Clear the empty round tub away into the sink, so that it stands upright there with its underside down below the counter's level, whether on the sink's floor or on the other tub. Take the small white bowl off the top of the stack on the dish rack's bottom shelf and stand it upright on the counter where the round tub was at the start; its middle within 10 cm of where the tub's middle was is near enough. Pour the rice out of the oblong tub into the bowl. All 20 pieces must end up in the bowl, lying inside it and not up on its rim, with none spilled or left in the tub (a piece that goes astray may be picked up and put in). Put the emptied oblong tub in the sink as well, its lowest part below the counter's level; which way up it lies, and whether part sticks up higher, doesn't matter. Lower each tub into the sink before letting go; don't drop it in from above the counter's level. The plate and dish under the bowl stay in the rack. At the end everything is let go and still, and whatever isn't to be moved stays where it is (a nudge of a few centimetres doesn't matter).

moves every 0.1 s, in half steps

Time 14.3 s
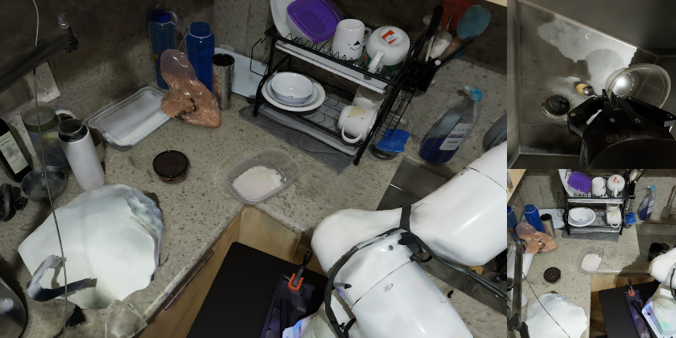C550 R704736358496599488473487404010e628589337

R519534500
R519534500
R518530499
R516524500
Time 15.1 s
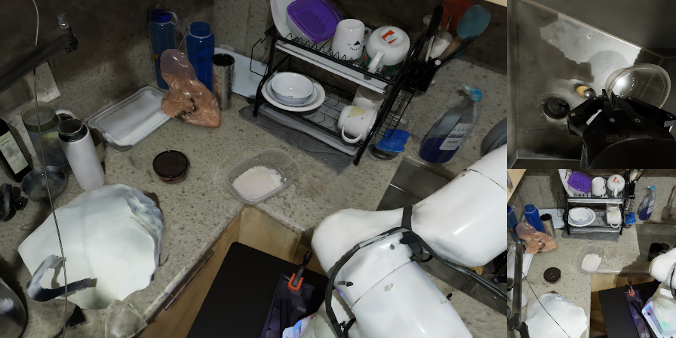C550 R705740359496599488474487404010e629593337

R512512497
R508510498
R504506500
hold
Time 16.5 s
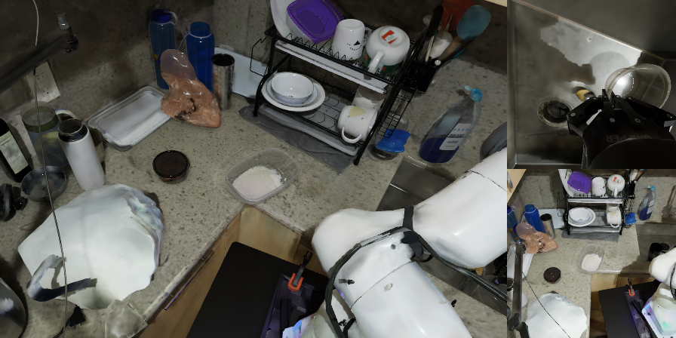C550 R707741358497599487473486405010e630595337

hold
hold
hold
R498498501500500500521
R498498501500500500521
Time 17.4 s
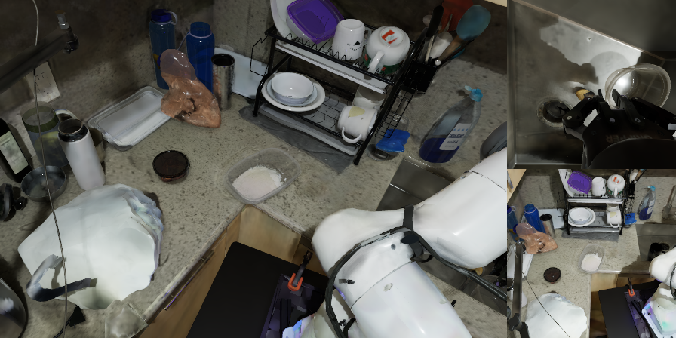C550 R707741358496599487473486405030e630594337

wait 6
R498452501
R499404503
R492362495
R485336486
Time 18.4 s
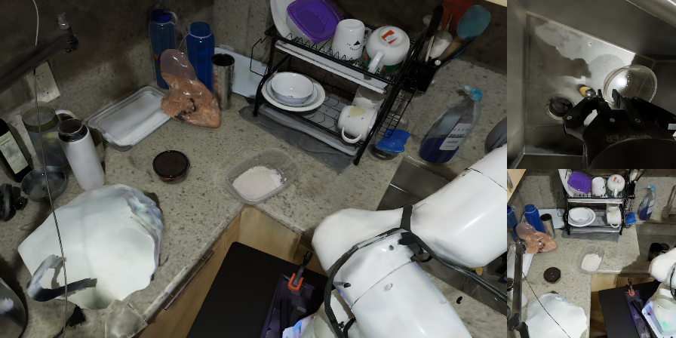C550 R708730360497599487473487405030e627587335

R463332480500506500500
R442340476502512499500
R411368483505526497500
R385394494508538493500
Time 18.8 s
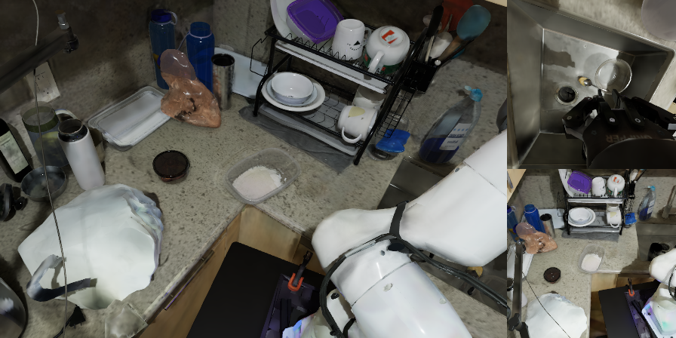C550 R702708358497599489466488407030e618570331

R373430506509542492500
R375454516511544491500
R397472515511538491500
R407478516512540488500
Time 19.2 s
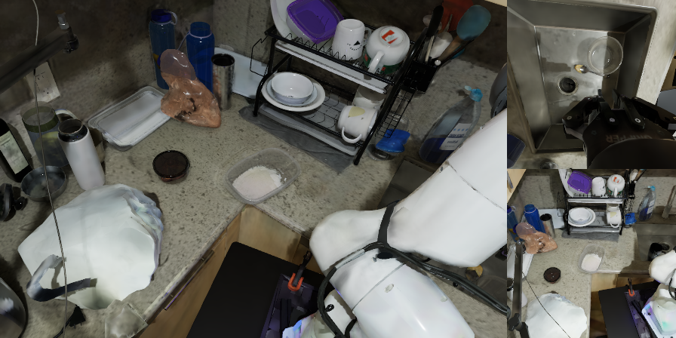C550 R685700361497600492448492415030e607558328

R413480514512542488500
R425480515512538488500
R422478518512536488500
R422474521513536487500
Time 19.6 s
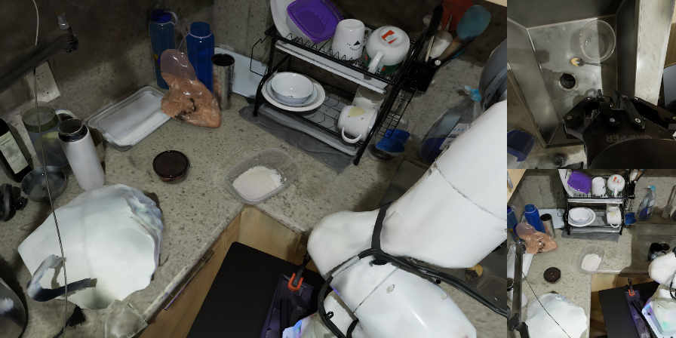C550 R674699364499600496436496424030e601553326

R417474524513538487500
R414472528513534487500
R414472532513532487500
R416470534513530487500
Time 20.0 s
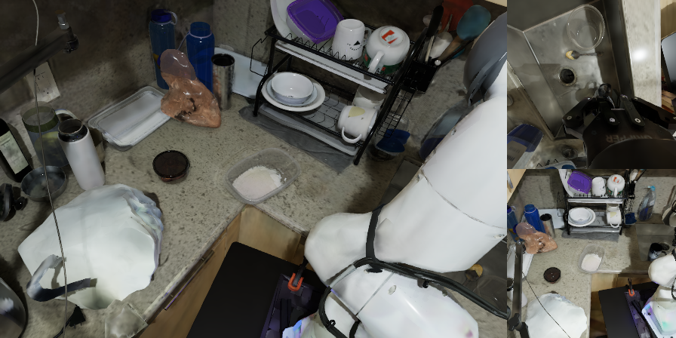C550 R659697370504600500423503436030e592548324

R442474523512524488500
R444474527512520488500
R445474528511518487500
R438474537511518487500
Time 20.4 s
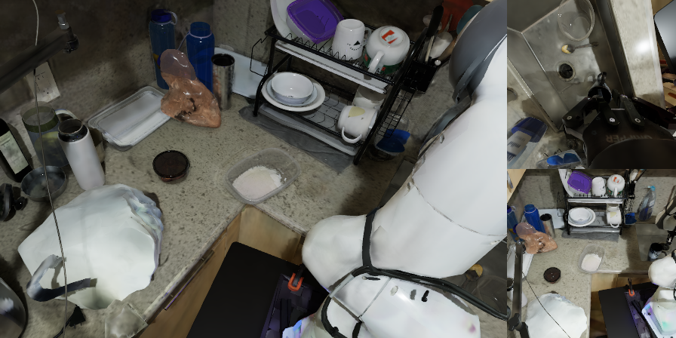C550 R648694374508600504418508444030e585545322

R450476530509512488500
R449476535510510489500
R448474538511510487500
R442472546512510486500
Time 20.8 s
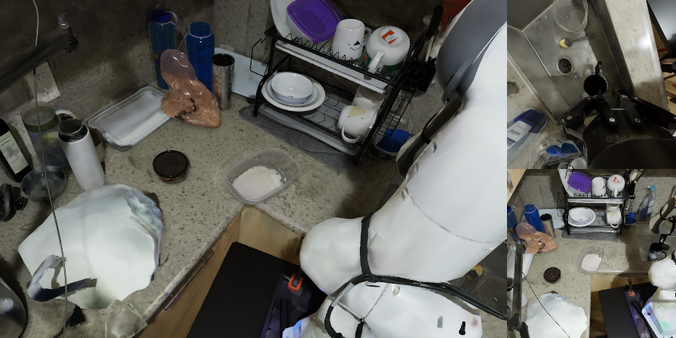C550 R638692380512599506416513448030e580543320

R454476539510508489500
R450476541511506491500
R449474547513504490500
R442474555513504487500
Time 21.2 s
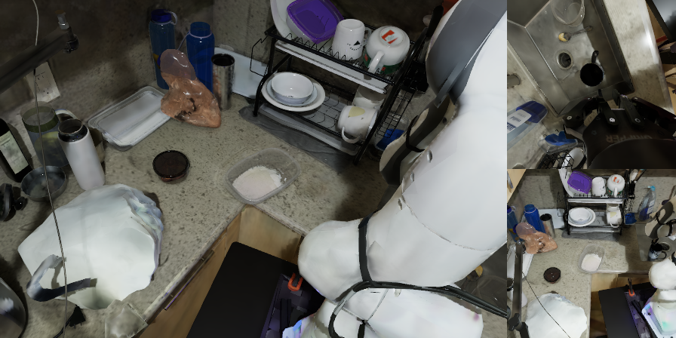C550 R630691385516598507415517450030e577542319

R453478547511504491500
R449478551511502491500
R446476558511500491500
R437476566513498490500
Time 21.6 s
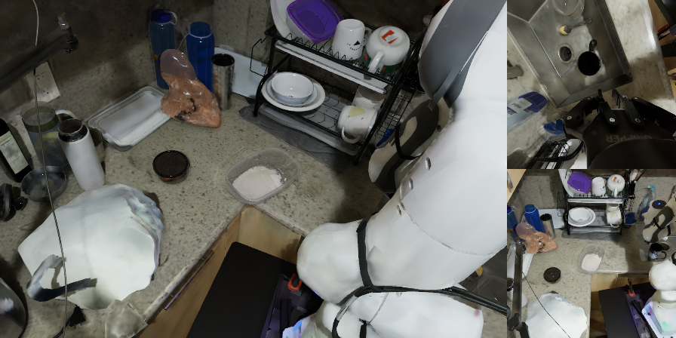C550 R620689392521597511417524450030e575541318

R449478556512500493500
R449478558510500494500
R447476564509498492500
R441474573510498489500
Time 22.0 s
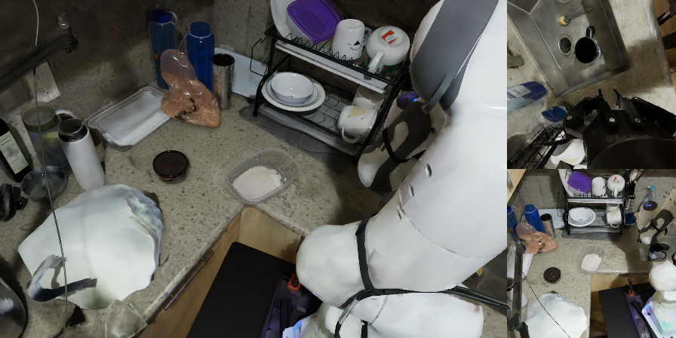C550 R610687398524596515418528450030e572541318

R454478563508498490500
R454478563508498490500
R452478564508498490500
R443476572507498489500
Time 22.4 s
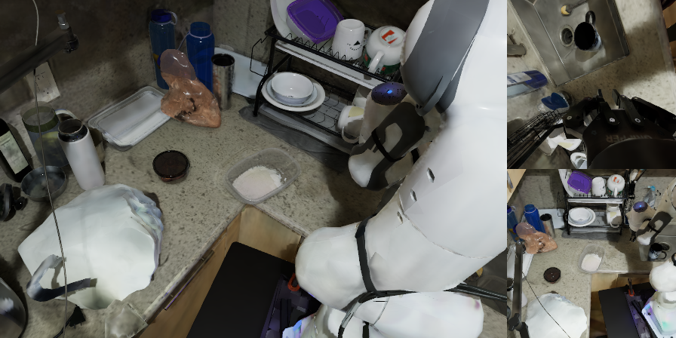C550 R602685406527594518420533449030e570541319

R454480563507500491500
R450480565507498491500
R448482568507498491500
R439482574507498491500
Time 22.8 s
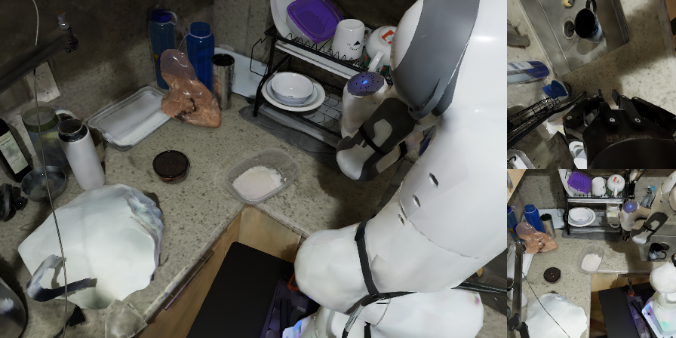C550 R593682412531593521422537449030e568541320

R450488565505498492500
R445490568507498491500
R443494572507498491500
R433494579507498491500
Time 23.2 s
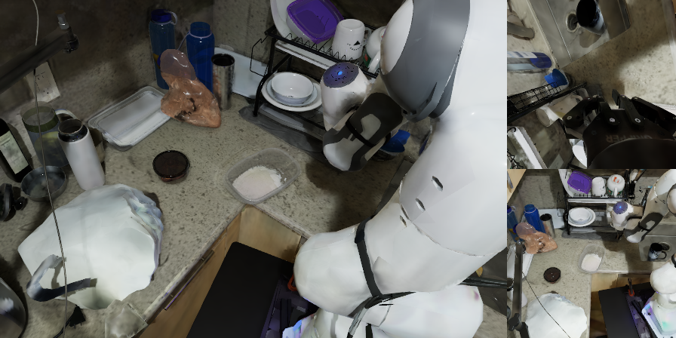C550 R584679419535591524425542449030e566541321

R445498568506498494500
R441498573506498494500
R439498574505498492500
R431496580505496492500
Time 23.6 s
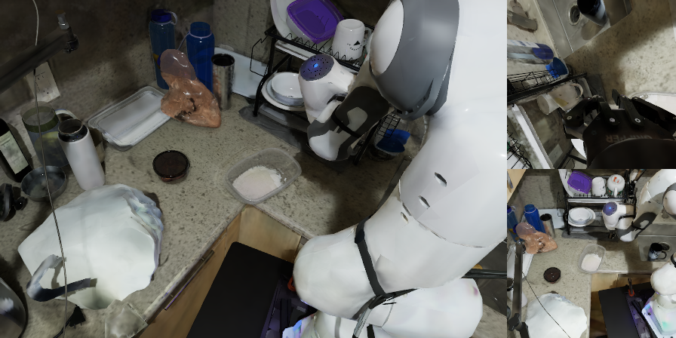C550 R576677426538589527428547449030e564542325

R441498570503498493500
R438498572506498494500
R435500574506498494500
R427498581507496491500
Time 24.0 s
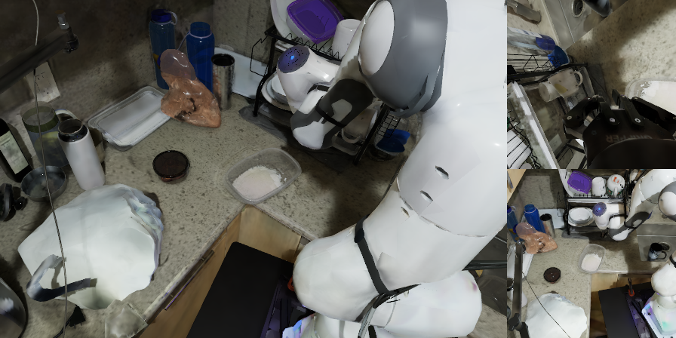C550 R568675433540587529430550449030e563543328

R439502569506496494500
R436502573506496494500
R437504577505496492500
R432502585507496491500
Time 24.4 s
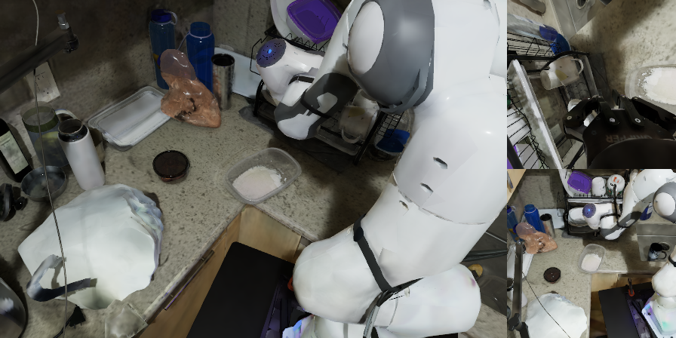C550 R558673441544584533434555449030e560545333

R441506573506496494500
R439508578508496493500
R441510584507494491500
R435508594508494490500
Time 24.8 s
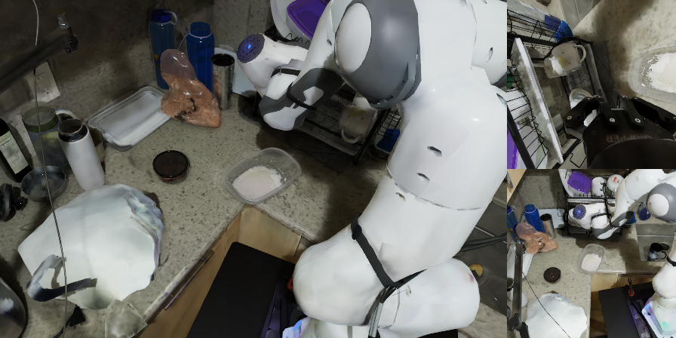C550 R550671450546580538438560449030e558548339

R446512581508494493500
R446516586508494490500
R450518592510492489500
R447518599512490488500
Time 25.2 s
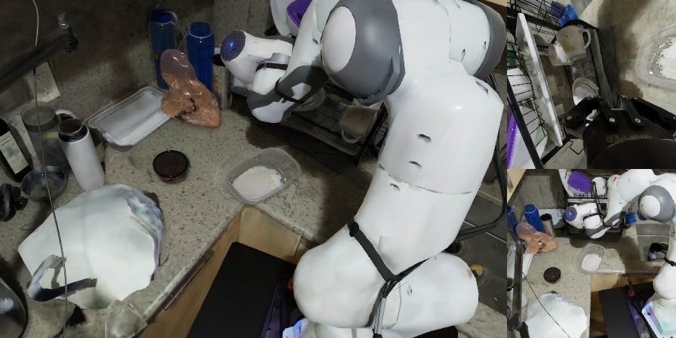C550 R544670458549576542443565450030e556552344

R454520588508492490500
R459522580509494492500
R467522573508494493500
R471520569508494493500
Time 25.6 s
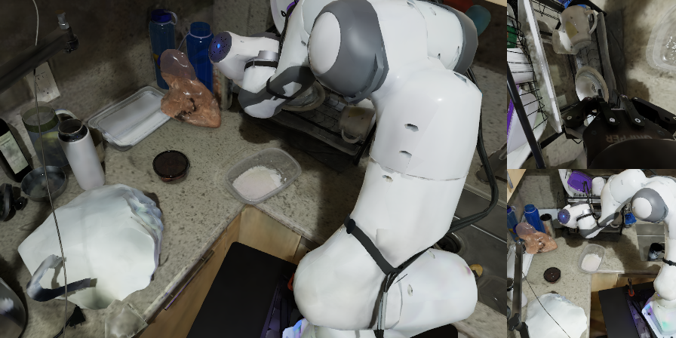C550 R538670469551571549449570451030e553557351

R474520562506494494500
R477520555506496494500
R482520548504496495500
R483520542504498495500
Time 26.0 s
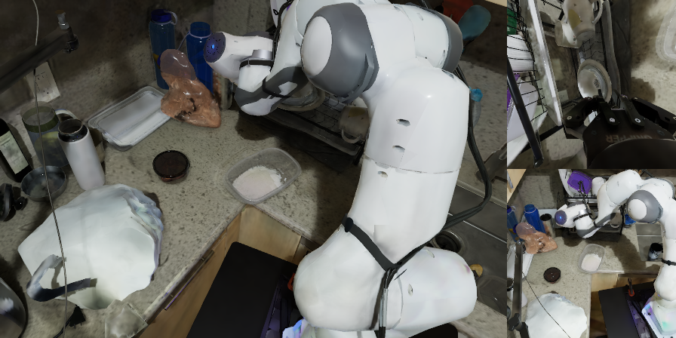C550 R536670474551569551452573451030e552560354

R484520540
R485518537502498496500
R485520537502496496500
R486520532
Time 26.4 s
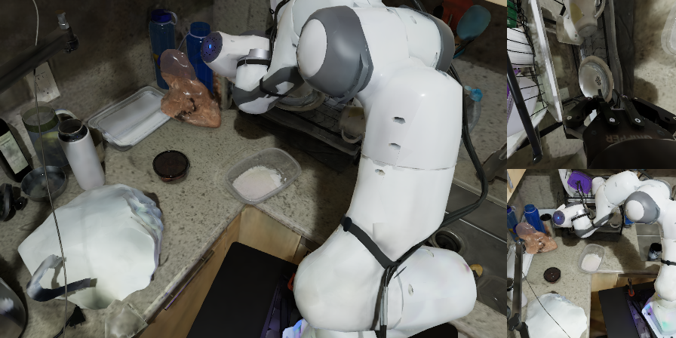C550 R535670477552567553453574452030e551562356

R490520527
R492520521
R492518518
R494518517
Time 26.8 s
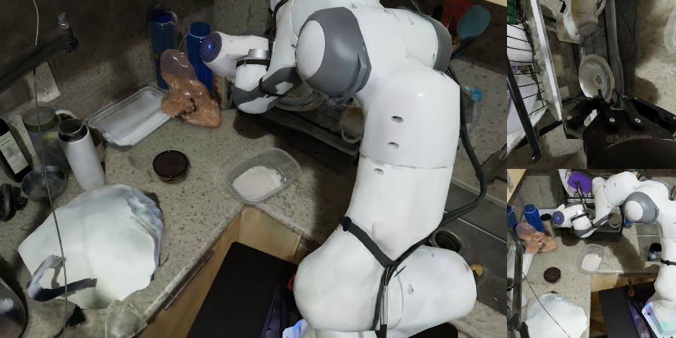C550 R534670478551567553453574452030e551563357

R493518516
R495518515
R494514510
R498508508
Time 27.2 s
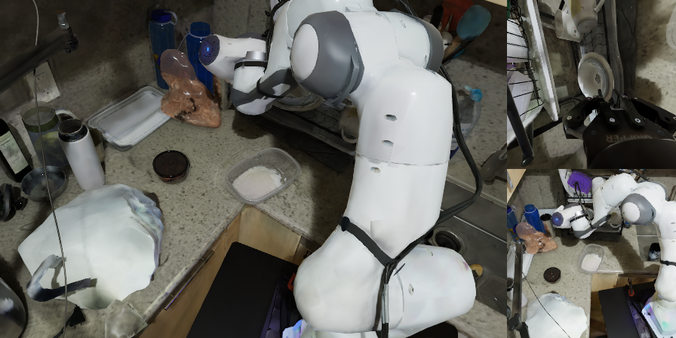C550 R533673479552567553454574452030e550565358

hold
hold
R501496497
R501496497
